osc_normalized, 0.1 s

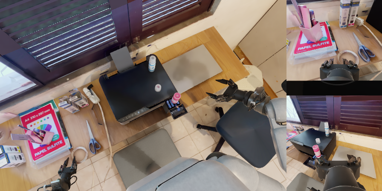R 297 -452 286, 75 31 -59, 38 -92 0, 89. L 345 401 21, 66 -18 -73, -27 -96 0, 38. Camera 180 6 1140, 27 -14 -95, -47 -88 0

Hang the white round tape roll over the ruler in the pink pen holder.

[0.000, 0.000, 0.000, 0.000, 0.000, 0.000, -1.00, 0.005, -0.002, -0.011, 0.000, 0.000, 0.000, 0.15]
